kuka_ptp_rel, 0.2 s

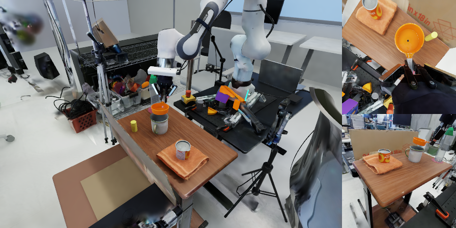R joints -10 8 -2 -135 23 150 109, 545 -85 141, 20 17 -97, 65 -76 0, 19. Camera 1000 608 642, -48 -66 -58, -81 59 0

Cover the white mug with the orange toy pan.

PTP_REL {A1 -0.48, A2 0.03, A3 0.52, A4 -0.03, A5 -0.08, A6 0.08, A7 0.07}
GRIP(0.0)
